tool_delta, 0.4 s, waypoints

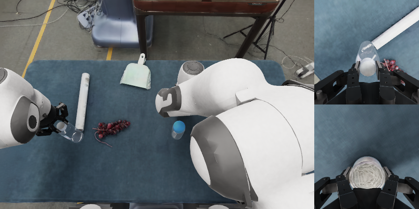R 112 842 368, 0 100 0, -55 0 -84, 58. L -370 679 223, 0 100 -1, 55 1 84, 30. Camera 865, -1 91 41, 100 1 0

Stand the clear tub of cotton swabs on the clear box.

R503500454500499500460 L502502501500500500471
